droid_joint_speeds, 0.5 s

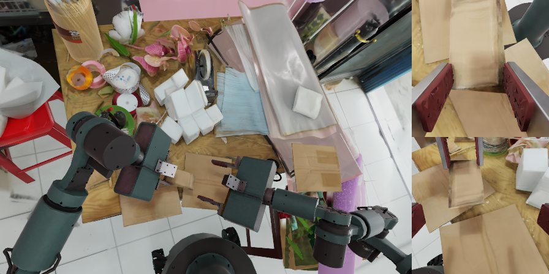R joints 137 -99 24 92 22 -69 -154, 430 56 126, 46 62 -64, 80 -59 0, 86. L joints -137 -89 130 -73 -64 100 73, 470 151 99, -26 -48 -83, -86 51 -2, 36. Camera 407 221 721, 21 -28 -94, -24 -94 23

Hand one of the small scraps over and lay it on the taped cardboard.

[0.00, 0.00, 0.00, 0.00, 0.00, 0.00, 0.00, 0.00, -0.28, -0.07, 0.45, 0.32, -0.27, -0.21, 0.07, 0.71]
